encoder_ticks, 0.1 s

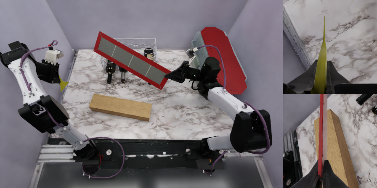R joints 8 82 50 30 -62 36, 331 -96 263, 34 94 -2, 74 -28 -61, 3. L joints 34 103 111 -80 26 54, 330 472 229, 46 -21 -87, -41 -91 0, 7. Camera -110 43 852, 49 -1 -87, -1 -100 0
2141,2976,2620,2386,1347,2452,3,2429,3221,3310,1136,2348,2657,7

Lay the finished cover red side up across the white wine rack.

2164,2920,2594,2370,1372,2033,0,2429,3221,3310,1136,2348,2657,0
